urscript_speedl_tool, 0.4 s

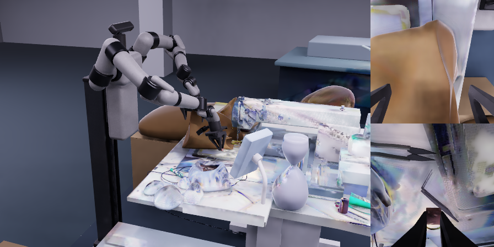R 168 757 1738, 25 96 -14, 62 -5 78, 15. L 46 681 1937, -3 100 0, -94 -2 33, 89. Camera 843, 0 34 94, 100 0 0

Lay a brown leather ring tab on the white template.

speedl(in_tool([0.010, 0.055, 0.007, -0.08, -0.02, -0.21]), a=5) # right
rq_move(227) # right
speedl(in_tool([0.000, 0.000, 0.000, 0.00, 0.00, 0.00]), a=5) # left
rq_move(2) # left
